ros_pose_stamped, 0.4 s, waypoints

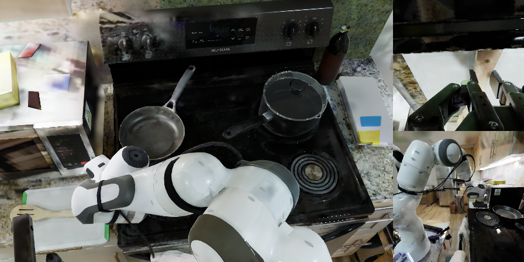R 476 465 -21, 5 48 -87, -99 11 1, 24. Camera -20 233 1068, 55 -10 -83, -16 -99 1
pose: {position: {x: 0.4763, y: 0.4649, z: -0.0210}, orientation: {x: -0.647, y: 0.721, z: 0.170, w: 0.184}}
gripper: {position: 0.0243}

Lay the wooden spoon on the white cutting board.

pose: {position: {x: 0.4766, y: 0.4660, z: -0.0207}, orientation: {x: -0.649, y: 0.720, z: 0.166, w: 0.181}}
gripper: {position: 0.0001}
